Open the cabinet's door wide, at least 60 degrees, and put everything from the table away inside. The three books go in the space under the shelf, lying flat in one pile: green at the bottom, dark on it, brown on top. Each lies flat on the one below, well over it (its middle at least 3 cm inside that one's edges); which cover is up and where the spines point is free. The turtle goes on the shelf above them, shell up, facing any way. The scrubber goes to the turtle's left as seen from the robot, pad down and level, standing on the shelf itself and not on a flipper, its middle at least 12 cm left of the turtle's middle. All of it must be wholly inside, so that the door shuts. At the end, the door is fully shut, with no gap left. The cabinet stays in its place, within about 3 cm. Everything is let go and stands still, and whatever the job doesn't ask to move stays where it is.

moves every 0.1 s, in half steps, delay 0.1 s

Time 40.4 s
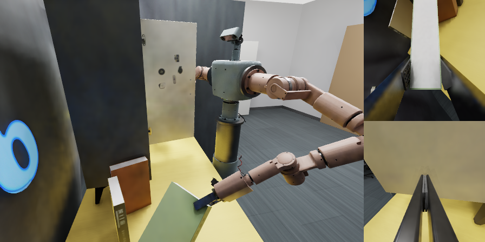C520 R484621559549522416413501450000e505593658 L516625377418557505551569552039e648552358

L540510627495548507490
L536506625496544511490
L533500628499542515490
L530496630502540518490
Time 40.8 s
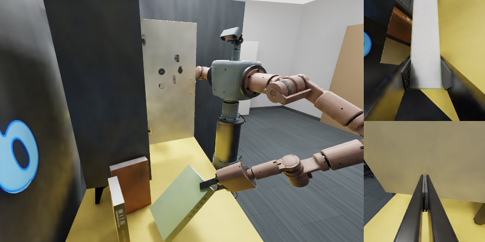C520 R484621559549522416413501450000e505593658 L523625404420551532559574530039e654557363

L526490630503536522490
L521488626504532525490
L512486632507530528490
L504484631506526532490
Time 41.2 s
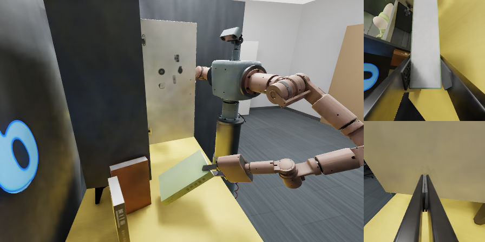C520 R484621559549522416413501450000e505593658 L528623430423536553551584517039e657572374

L488484629504520537490
L473486624503516539490
L443494613501504539490e462610607
L419502601497496537490
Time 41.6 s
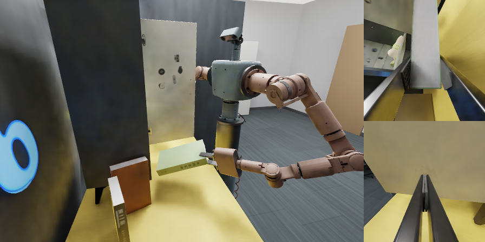C520 R484621559549522416413501450000e505593658 L522621455422515561526596510039e653592393

L400512583498488529490
L388518569495484526490
L381520555495482520490
L378522546495480515490
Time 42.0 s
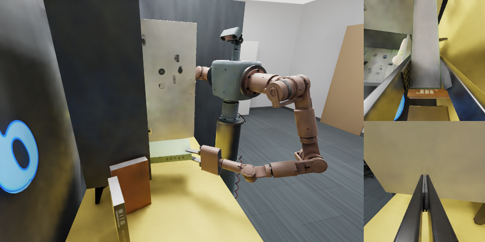C520 R484621559549522416413501450000e505593658 L501627470415503553507600506039e640609418

L375524536494480511490
L372522531495482509490
L379524516494486504490e394516560
L383524507497490501490e392506536
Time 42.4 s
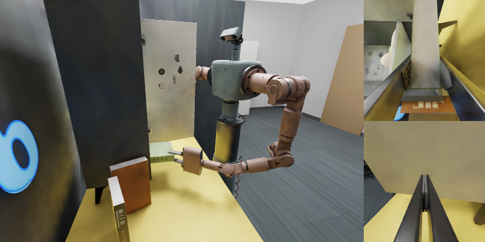C520 R484621559549522416413501450000e505593658 L476633475409501541501600500039e621615437

L401516497
L424510492
L454512492
L474510495
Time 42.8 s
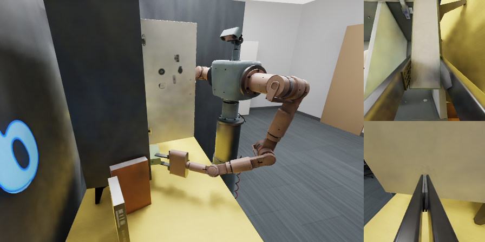C520 R484621559549522416413501450000e505593658 L461638474408501539501600499039e605616440

L488508498
L492504499
L496500501500500500535
L498498499500500500535e500500489
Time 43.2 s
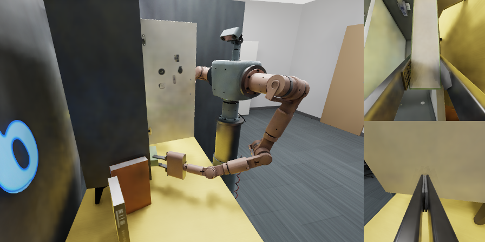C520 R484621559549522416413501450000e505593658 L459639474408501539501600499048e602616440

L500498500499500502524e500500489
hold
hold
hold
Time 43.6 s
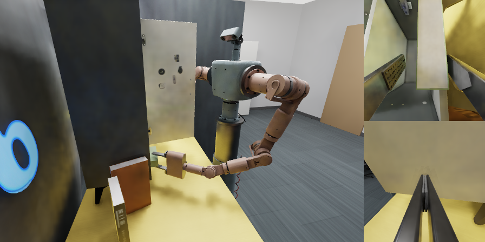C520 R484621559549522416413501450000e505593658 L459638473408500539499600500072e602616440

L512506515
L522512529
L545510559
L562504582
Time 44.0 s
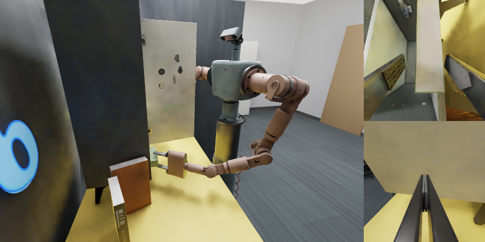C520 R484621559549522416413501450000e505593658 L463640479408499539499600499072e605615444

L552500574
L534498559e532494530
L518482532503500499489e522498504
L509466512503500499489
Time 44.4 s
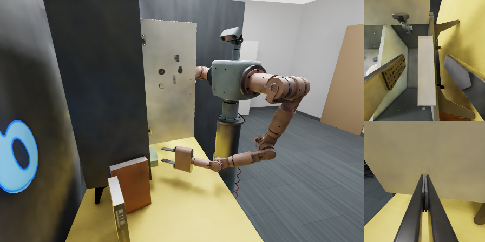C520 R484621559549522416413501450000e505593658 L470637492408499539499600500066e613615451

L492466497500500500484
L480472495500500500487
L460486492500500500494
L445494489
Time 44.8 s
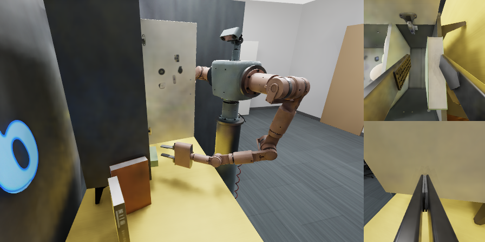C520 R484621559549522416413501450000e505593658 L467632490408500539499600500051e609615449

L411496483
L385494478e384488469
L415492482e413488471
L459494490
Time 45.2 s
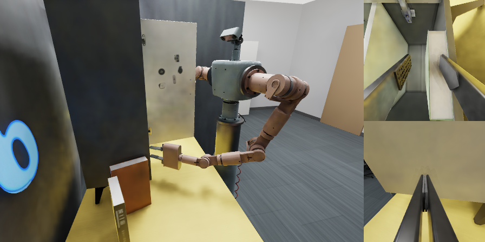C520 R484621559549522416413501450000e505593658 L448632486408499538499600501051e595614445

L482496496
L488498498
L494500500
hold
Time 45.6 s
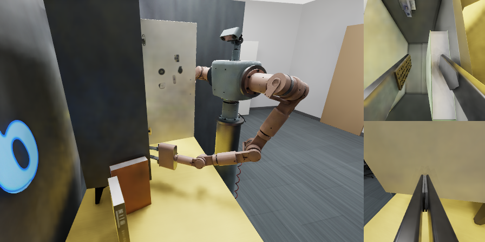C520 R484621559549522416413501450000e505593658 L446632486408500539500600500051e590613444

hold
hold
L515500501
L527500503
L557502501501498498500
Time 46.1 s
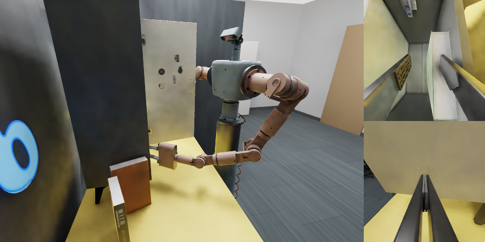C520 R484621559549522416413501450000e505593658 L448631486408499539499600501051e594614444

L584504498
L594502463503490486507
L596502428504482476507
L578498400506478470508
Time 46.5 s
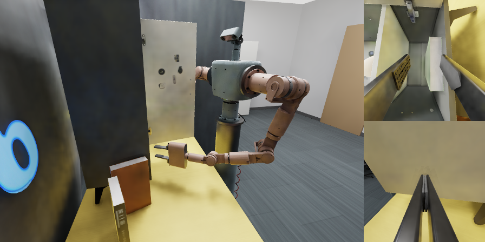C520 R484621559549522416413501450000e505593658 L465630479406506532508600503057e611616442

L559498387507478469506
L540490381507478469508
L529488377509480469506e518498455
L515484376510482472507e492500450
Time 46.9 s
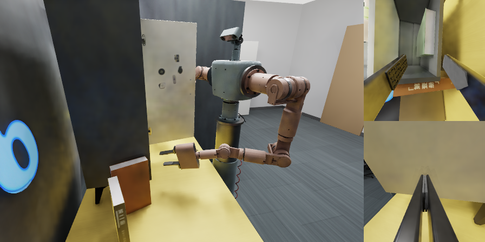C520 R484621559549522416413501450000e505593658 L475630455406528518530595511068e621615432

L506478377514482473505
L484472378509484476506
L468472382509486476505
L449462386511488476506
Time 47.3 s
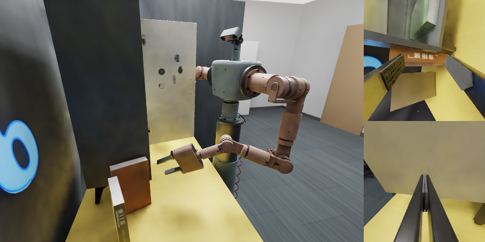C520 R484621559549522416413501450000e505593658 L473627430412546510547585524077e611614419

L438456389511488476500
L429452394511488476500
L427450400513490477500
L427442402516492474500
